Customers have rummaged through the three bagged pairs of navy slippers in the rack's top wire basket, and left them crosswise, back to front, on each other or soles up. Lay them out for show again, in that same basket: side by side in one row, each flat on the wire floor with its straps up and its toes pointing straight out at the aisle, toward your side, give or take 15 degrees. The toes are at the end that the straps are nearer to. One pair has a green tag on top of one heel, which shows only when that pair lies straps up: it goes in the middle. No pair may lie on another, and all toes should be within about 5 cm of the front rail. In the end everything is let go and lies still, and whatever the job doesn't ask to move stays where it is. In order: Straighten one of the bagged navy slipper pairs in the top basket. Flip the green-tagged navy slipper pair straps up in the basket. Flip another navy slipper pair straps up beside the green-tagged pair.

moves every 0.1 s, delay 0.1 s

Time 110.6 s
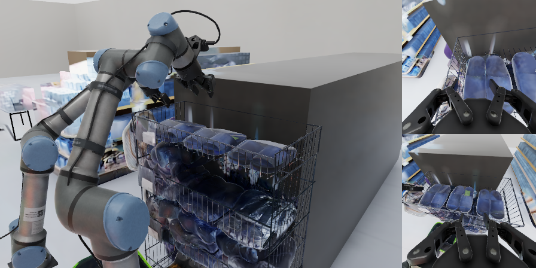C518 R500545503537570561586499449052 L450577604532572561579516440080

L489491490499502497500
L489491490499502497500
L489491490499501497500
L489492489499501497500
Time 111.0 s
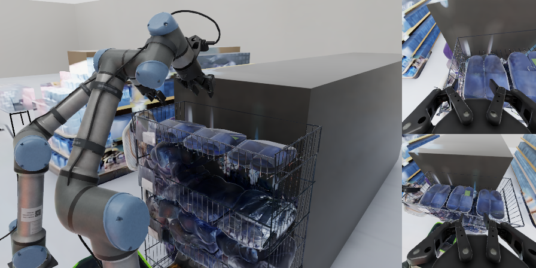C518 R500545503537570561586499449052 L447574600536572559578512438080

L489492490499501497500
L493495494
L493496495499501498500
L493496494
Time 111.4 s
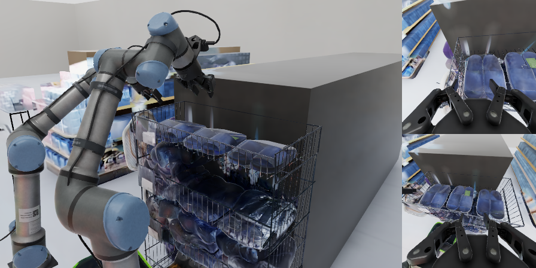C518 R500545503537570561586499449052 L444572597539571558578509437080

L491494492499501497500
L493495492
L494496493499501497500
L494496494
